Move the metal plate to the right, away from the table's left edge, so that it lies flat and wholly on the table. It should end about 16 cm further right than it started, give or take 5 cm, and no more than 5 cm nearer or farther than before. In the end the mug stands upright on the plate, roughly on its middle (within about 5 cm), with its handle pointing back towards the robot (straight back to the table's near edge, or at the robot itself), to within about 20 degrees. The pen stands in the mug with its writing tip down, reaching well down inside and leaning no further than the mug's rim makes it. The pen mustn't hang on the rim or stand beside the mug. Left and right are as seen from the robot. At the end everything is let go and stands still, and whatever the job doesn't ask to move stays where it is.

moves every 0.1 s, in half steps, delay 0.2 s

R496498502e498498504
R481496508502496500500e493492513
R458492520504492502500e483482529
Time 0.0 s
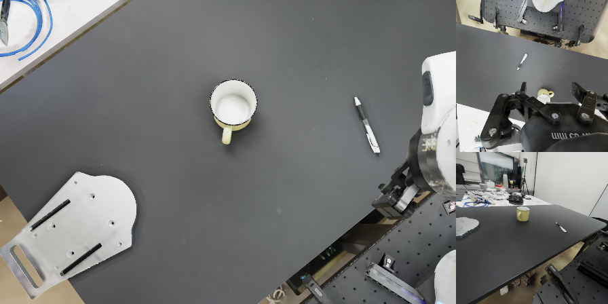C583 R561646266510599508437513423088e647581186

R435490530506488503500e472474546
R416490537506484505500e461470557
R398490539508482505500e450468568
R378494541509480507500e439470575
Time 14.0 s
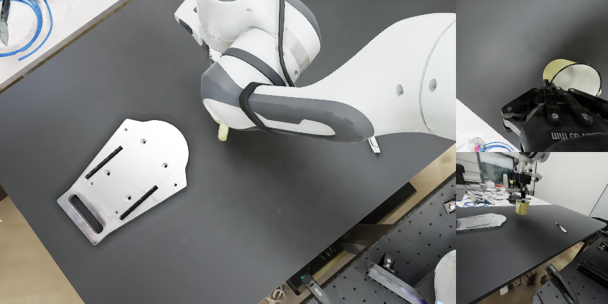C583 R505721316501600496508496400004e584593256

R496498502
hold
hold
hold
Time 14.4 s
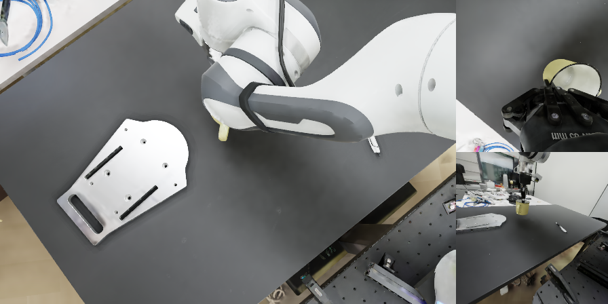C583 R505721317501600496508496400004e584593256

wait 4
R481500486500490500497
R462498475500480500497
R445498465500474500497
R443496465500470498497
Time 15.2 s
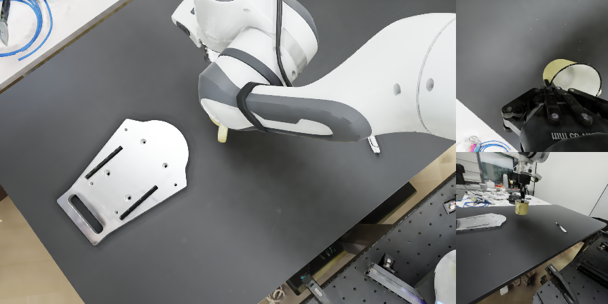C583 R501721314500600495516495401004e582594256

R445498467500470498497
R443498465500470498497
R443498465502470500497
R443498465502472500497
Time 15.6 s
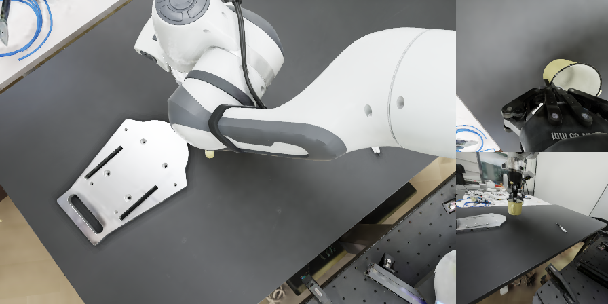C583 R489721306502600495538494408004e578598255

R443498465502472500497
R443500465500472498497
R441502467500474498497
R441502467500474498497
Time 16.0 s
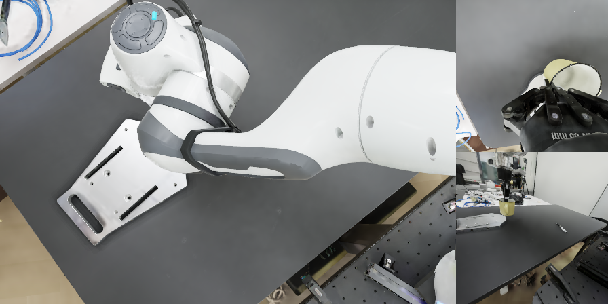C583 R476720297502600495557495418004e572602255

R441500467502474500497
R441500465502474500497
R441502465502474498497
R443504465500474498497
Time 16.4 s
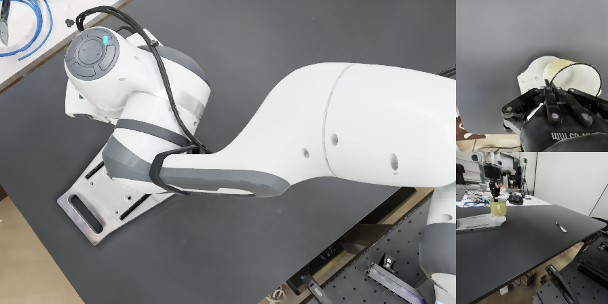C583 R464720290503600496572495431004e566609254

R441504467500476498497
R441504467502476500497
R441506467502476498497
R443510465502478498497
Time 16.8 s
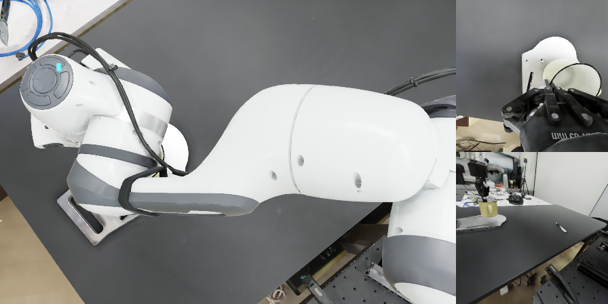C583 R451721282504600497584495446004e558618251

R460524478502484498497
R473538490502490500497
R492538499
R494526501
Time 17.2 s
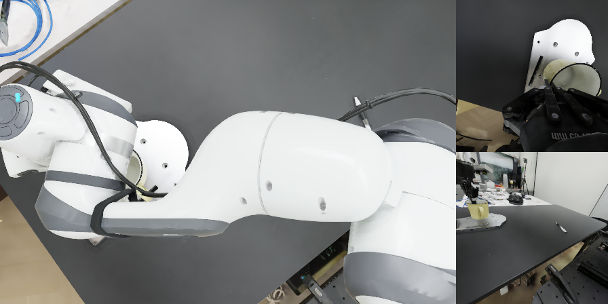C583 R443726276505600497590494457004e552628249

R498506500502500500533
R500502500502500500533
R500502500502500500531
R500502500502500500521
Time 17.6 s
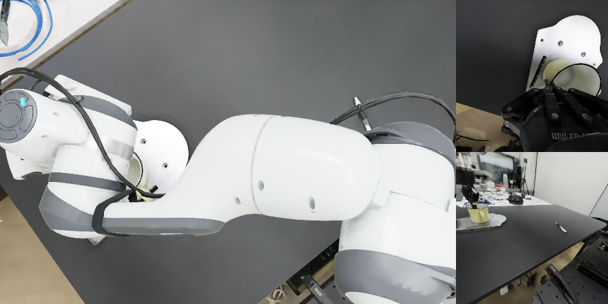C583 R442729276505600497590495457015e551631249

R500504500502500500511
hold
hold
hold
